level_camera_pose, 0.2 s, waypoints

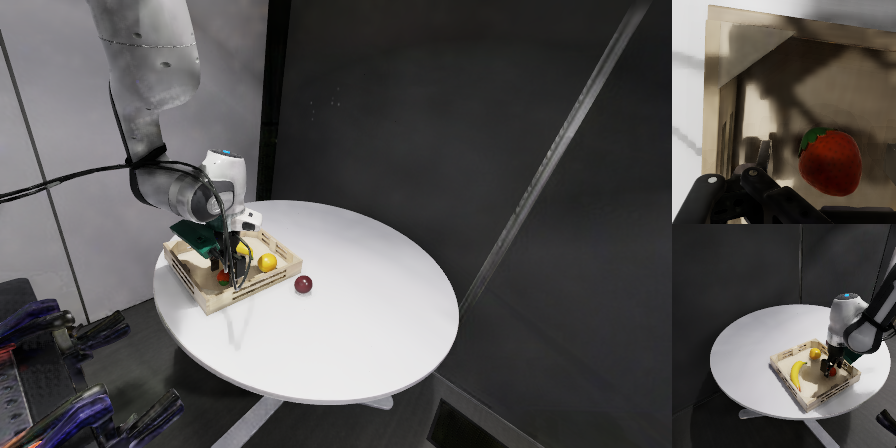R -215 503 574, -1 100 0, -81 0 59, 82. Camera 532, 9 44 89, 98 -20 0
R446626393499600500419500559082

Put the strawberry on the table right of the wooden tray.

R447626394500600500419500559082
